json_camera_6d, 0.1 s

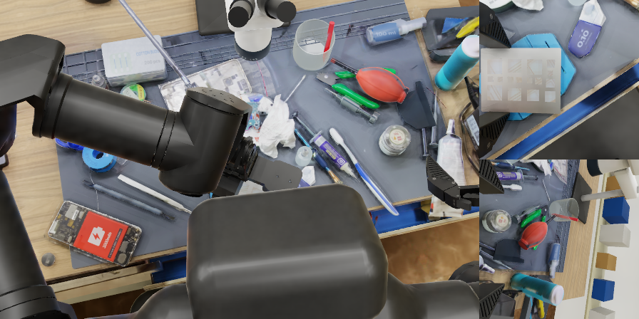R 340 -28 942, -32 -56 77, 91 -40 8, 108. L -19 60 1066, 0 27 96, -40 88 -25, 82. Camera 1050, 0 -28 -96
{"right": {"position": [0.340, -0.028, 0.942], "rotation": [-0.263, -0.726, -0.635, 0.911, -0.403, 0.083], "gripper": 0.108}, "left": {"position": [-0.019, 0.060, 1.066], "rotation": [0.918, 0.381, -0.109, -0.397, 0.884, -0.248], "gripper": 0.082}}

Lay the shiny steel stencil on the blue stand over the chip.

{"right": {"position": [0.340, -0.028, 0.942], "rotation": [-0.263, -0.726, -0.635, 0.911, -0.403, 0.083], "gripper": 0.108}, "left": {"position": [-0.017, 0.061, 1.067], "rotation": [0.917, 0.382, -0.111, -0.398, 0.883, -0.249], "gripper": 0.075}}
